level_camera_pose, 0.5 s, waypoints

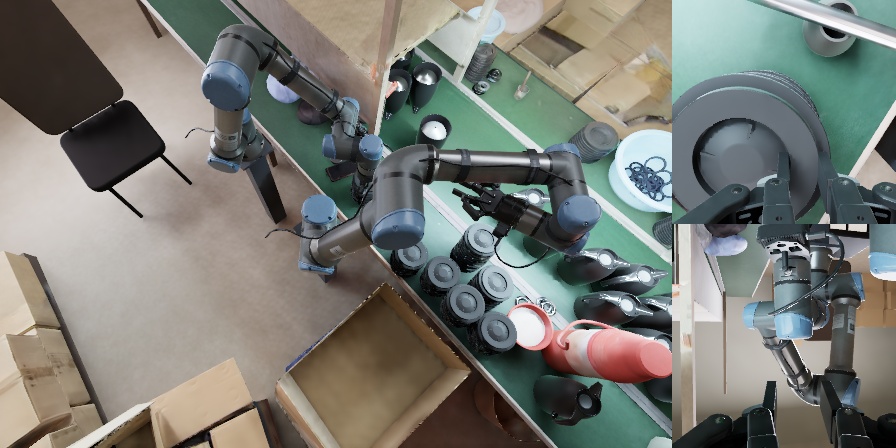R 349 863 431, -78 20 59, -60 1 -80, 32. L 114 1218 608, 1 100 3, -39 3 -92, 21. Camera 1361, 0 94 35, 100 0 0
R587716358422520559440501420032 L528804402501600503461503408021

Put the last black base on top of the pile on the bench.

R587716358422520559440500420031 L528806402501600503461504408000
